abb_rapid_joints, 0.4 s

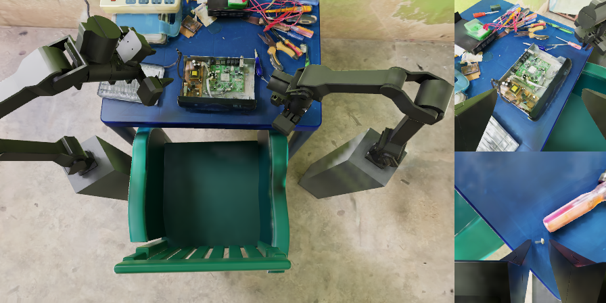R joints 12 104 63 -51 0 12, 140 -206 12, -2 -2 -100, 77 -63 0, 17. L joints 1 71 73 -44 1 1, 186 173 268, 38 -64 -67, -86 -51 -1, 86. Camera -176 10 897, 22 0 -98, -2 -100 -1
T_ROB_R: MoveAbsJ [11.9,104.2,63.5,-50.7,-0.4,11.6], vmax, fine, tool0;
T_ROB_R: g_MoveTo 17.0;
T_ROB_L: MoveAbsJ [0.7,71.1,72.9,-44.0,0.8,1.4], vmax, fine, tool0;
T_ROB_L: g_MoveTo 86.0;

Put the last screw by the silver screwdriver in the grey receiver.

T_ROB_R: MoveAbsJ [12.1,104.1,62.9,-49.6,0.0,12.0], vmax, fine, tool0;
T_ROB_R: g_MoveTo 1.3;
